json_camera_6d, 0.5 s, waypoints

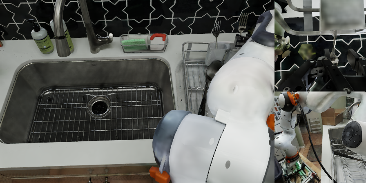R 420 -216 843, -7 -49 87, -100 0 -7, 38. Camera 778, -2 -53 -85
{"arm": {"position": [0.420, -0.216, 0.843], "rotation": [-0.034, 0.872, 0.489, -0.997, 0.003, -0.075], "gripper": 0.038}}

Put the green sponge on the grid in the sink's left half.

{"arm": {"position": [0.392, -0.202, 0.772], "rotation": [0.078, 0.894, 0.441, -0.991, 0.118, -0.065], "gripper": 0.038}}
